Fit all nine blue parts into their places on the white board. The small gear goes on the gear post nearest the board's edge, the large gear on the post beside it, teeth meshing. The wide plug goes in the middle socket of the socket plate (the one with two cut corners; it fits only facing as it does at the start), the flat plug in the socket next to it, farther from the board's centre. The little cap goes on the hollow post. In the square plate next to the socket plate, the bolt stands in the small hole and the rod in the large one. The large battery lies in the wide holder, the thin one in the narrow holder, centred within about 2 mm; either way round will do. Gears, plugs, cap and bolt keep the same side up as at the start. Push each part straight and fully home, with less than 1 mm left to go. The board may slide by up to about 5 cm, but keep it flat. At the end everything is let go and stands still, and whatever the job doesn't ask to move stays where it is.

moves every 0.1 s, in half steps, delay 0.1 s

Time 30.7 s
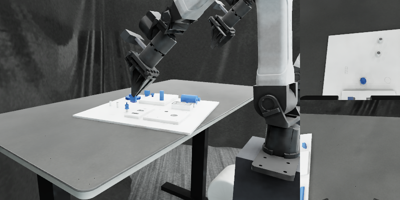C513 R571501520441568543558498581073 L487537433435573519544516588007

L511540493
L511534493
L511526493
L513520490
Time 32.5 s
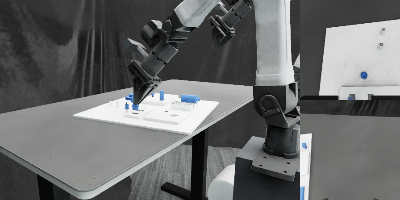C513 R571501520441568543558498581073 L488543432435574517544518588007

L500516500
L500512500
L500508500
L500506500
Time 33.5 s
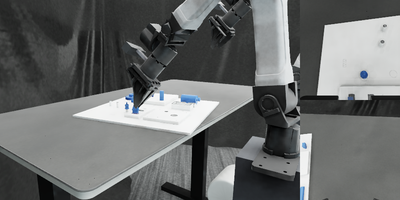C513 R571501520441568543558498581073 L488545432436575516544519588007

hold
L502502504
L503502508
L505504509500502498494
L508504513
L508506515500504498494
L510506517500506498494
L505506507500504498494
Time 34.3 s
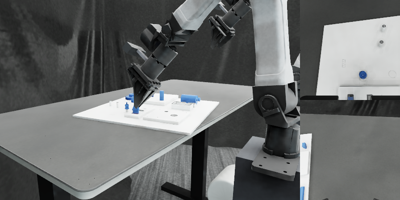C513 R571501520441568543558498581073 L489545432436575516544519588007

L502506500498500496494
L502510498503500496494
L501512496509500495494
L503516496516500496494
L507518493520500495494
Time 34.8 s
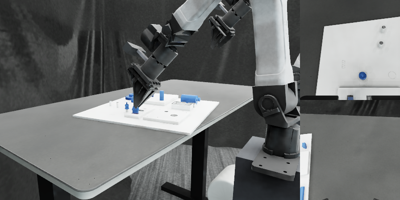C513 R571501520441568543558498581073 L488546432435574517544518588007

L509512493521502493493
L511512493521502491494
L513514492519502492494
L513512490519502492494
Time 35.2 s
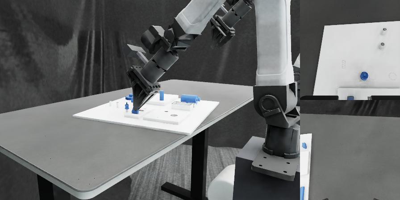C513 R571501520441568543558498581073 L488547432434572524543510590007

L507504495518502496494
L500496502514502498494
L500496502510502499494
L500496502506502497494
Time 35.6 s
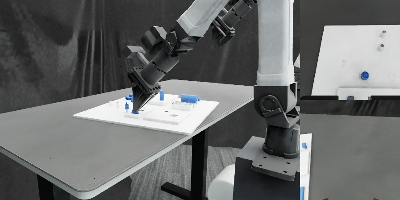C513 R571501520441568543558498581073 L488548431434569528543504590007

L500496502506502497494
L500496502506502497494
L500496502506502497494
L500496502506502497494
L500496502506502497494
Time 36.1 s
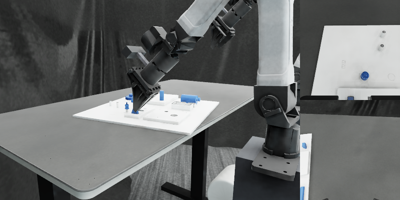C513 R571501520441568543558498581073 L488548431434569529543503590007

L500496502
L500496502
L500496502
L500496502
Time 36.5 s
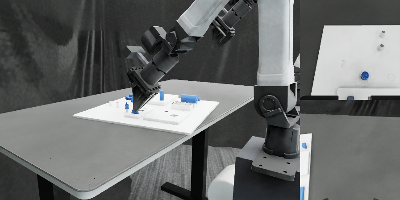C513 R571501520441568543558498581073 L488548431434569529543503590007

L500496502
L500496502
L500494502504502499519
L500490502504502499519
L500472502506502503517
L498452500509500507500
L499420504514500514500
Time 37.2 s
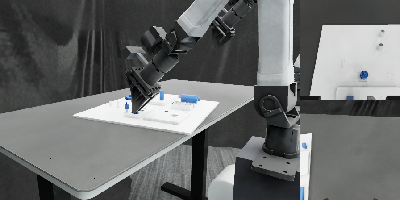C513 R571501520441568543558498581073 L488548432435570531544501590025

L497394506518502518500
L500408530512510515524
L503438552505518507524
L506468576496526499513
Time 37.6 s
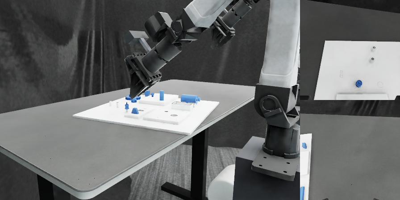C513 R571501520441568543558498581073 L487536434430561537545497589044

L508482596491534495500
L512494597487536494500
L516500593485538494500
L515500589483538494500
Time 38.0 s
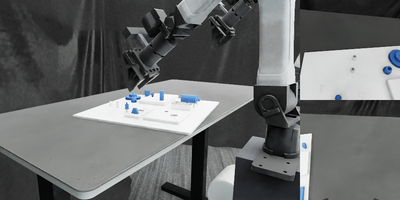C513 R571501520441568543558498581073 L486534447436562546556496583048

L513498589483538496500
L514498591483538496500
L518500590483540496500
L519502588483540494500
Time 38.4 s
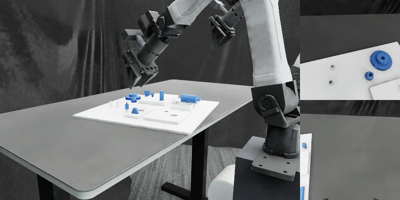C513 R571501520441568543558498581073 L486534460445565551567498575048

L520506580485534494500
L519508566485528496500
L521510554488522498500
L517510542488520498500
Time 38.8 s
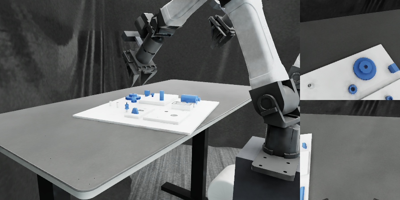C513 R571501520441568543558498581073 L487535475455568557577498564048

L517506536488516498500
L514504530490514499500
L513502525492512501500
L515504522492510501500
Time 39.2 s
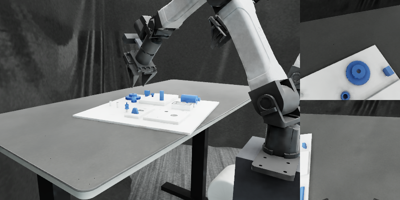C513 R571501520441568543558498581073 L487536480458570557580498560048

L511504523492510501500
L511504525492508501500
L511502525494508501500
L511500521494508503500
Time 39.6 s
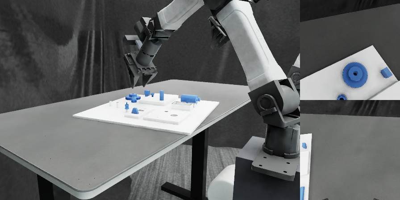C513 R571501520441568543558498581073 L488538482459571558581498559048

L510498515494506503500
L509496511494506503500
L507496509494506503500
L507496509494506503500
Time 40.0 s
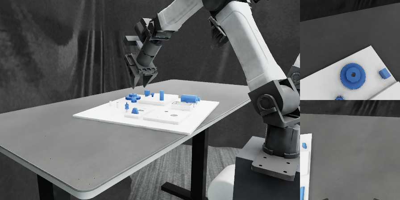C513 R571501520441568543558498581073 L488538483460571558581498558048

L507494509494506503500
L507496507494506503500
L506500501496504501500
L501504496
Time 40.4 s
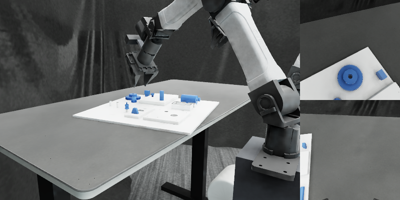C513 R571501520441568543558498581073 L489537485461571558583499556048

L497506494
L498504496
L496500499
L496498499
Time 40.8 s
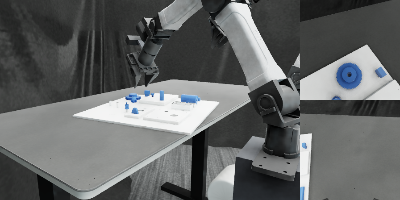C513 R571501520441568543558498581073 L490538485462573557583500556048

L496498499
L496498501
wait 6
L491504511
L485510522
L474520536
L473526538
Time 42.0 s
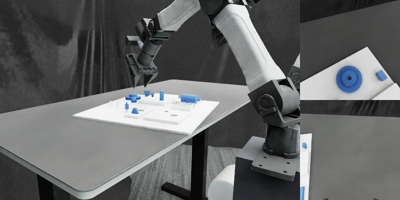C513 R571501520441568543558498581073 L488539487461572558583500556048

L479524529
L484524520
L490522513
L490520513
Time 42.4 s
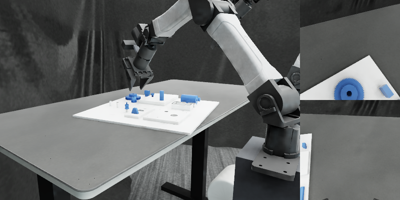C513 R571501520441568543558498581073 L484542493461571559583500556048

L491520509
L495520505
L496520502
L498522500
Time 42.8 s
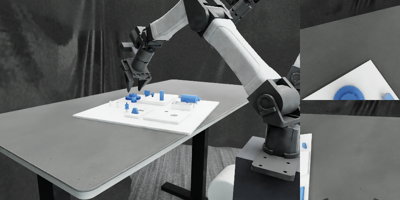C513 R571501520441568543558498581073 L482544496461571559583500556048

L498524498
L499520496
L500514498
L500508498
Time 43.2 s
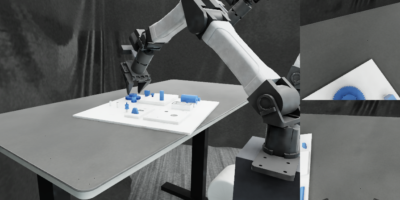C513 R571501520441568543558498581073 L482547496461572558583500556048

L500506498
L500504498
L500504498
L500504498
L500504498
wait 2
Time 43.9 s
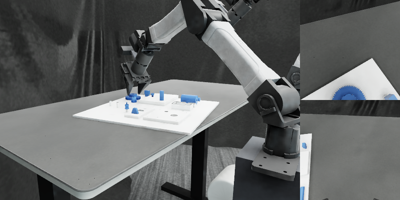C513 R571501520441568543558498581073 L482548496461572558583500556048

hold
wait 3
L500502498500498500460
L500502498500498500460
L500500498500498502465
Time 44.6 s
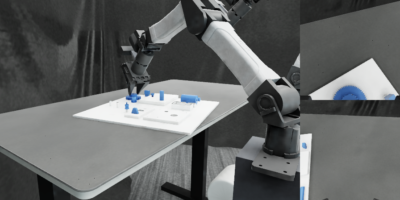C513 R571501520441568543558498581073 L482548496461572558583500556035

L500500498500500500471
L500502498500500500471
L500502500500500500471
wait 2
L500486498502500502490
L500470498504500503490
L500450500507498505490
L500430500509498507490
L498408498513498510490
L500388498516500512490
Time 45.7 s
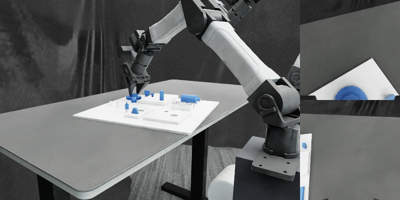C513 R571501520441568543558498581073 L482547496461572558583500556030

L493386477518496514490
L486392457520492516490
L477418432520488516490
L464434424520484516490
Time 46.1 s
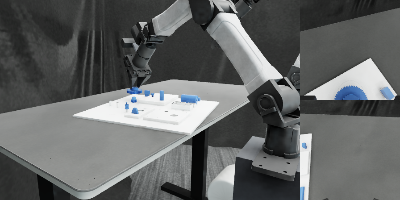C513 R571501520441568543558498581073 L483540491459569559582500557030

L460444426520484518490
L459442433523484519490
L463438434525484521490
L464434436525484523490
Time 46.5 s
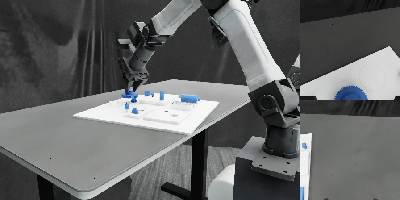C513 R571501520441568543558498581073 L480542475454568556577500563030

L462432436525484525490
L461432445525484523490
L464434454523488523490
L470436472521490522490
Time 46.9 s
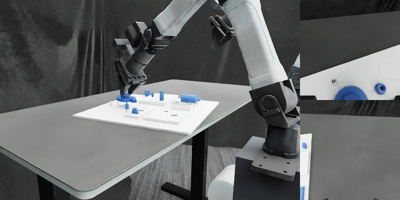C513 R571501520441568543558498581073 L476541463446563555572500570030

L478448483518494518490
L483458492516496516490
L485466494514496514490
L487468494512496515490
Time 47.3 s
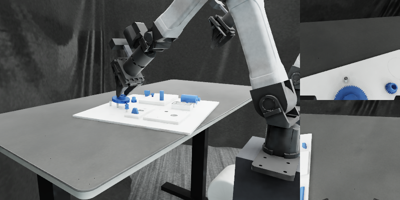C513 R571501520441568543558498581073 L474542458442560555569500572030

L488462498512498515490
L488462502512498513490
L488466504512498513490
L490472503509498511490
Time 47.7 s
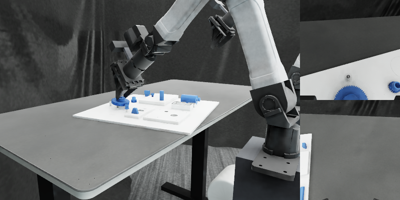C513 R571501520441568543558498581073 L473543457441558556569500573030

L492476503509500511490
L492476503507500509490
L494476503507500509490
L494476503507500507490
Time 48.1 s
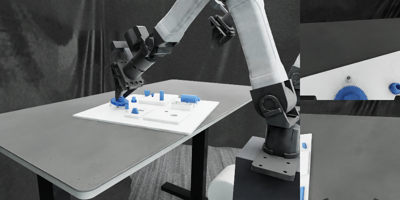C513 R571501520441568543558498581073 L473543457440557556569500573030

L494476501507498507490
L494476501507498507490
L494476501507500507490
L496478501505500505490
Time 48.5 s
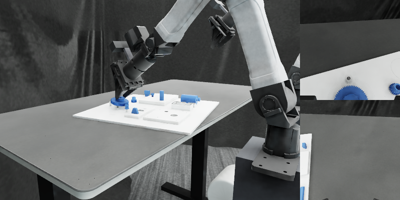C513 R571501520441568543558498581073 L473543457440556557569500573030

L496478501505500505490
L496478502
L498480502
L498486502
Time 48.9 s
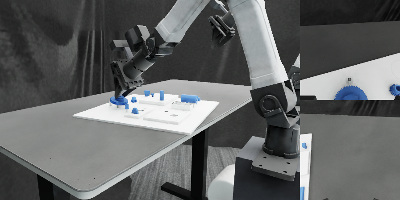C513 R571501520441568543558498581073 L472542457439554557568500573030

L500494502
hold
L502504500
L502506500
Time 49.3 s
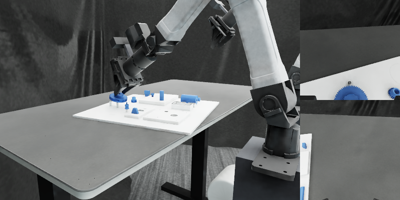C513 R571501520441568543558498581073 L472540458438552558568500573030

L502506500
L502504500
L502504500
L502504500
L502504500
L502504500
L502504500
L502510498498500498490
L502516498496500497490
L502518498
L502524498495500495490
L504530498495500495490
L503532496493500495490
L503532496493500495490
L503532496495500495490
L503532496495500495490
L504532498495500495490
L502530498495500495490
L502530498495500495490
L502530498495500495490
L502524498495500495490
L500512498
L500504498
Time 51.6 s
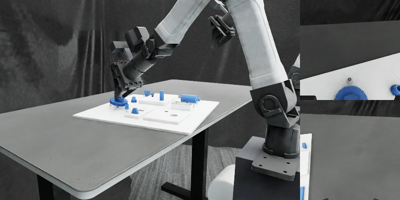C513 R571501520441568543558498581073 L472543457439554557568500573030

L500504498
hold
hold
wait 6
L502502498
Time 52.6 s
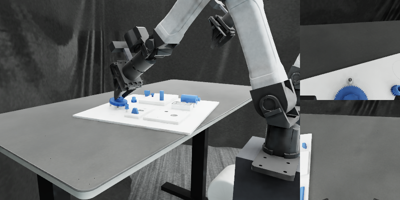C513 R571501520441568543558498581073 L472543457439555557568500573030

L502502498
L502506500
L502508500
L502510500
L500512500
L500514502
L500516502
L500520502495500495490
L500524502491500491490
